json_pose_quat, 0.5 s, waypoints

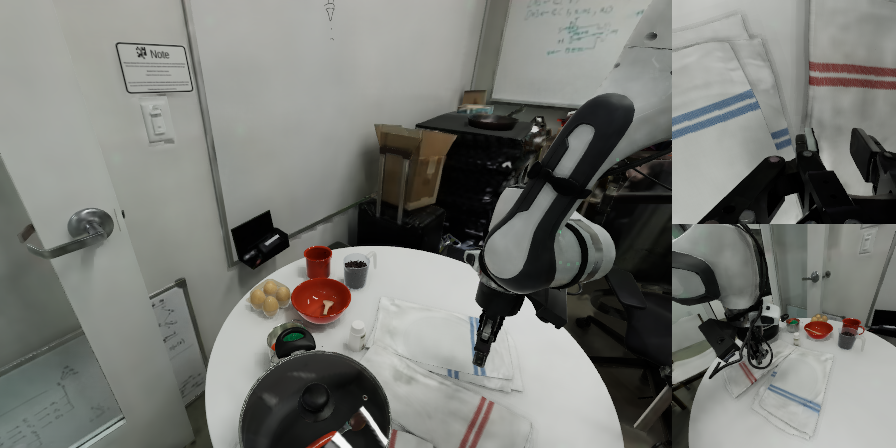R 488 -14 109, -3 16 -99, -4 99 16, 32. Camera 449 519 631, 53 -71 -46, -80 -60 1
{"arm": {"position": [0.488, -0.014, 0.109], "rotation": [0.013, 0.020, -0.996, -0.081], "gripper": 0.032}}

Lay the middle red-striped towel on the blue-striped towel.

{"arm": {"position": [0.496, -0.020, 0.101], "rotation": [0.001, 0.017, -0.997, -0.069]}}
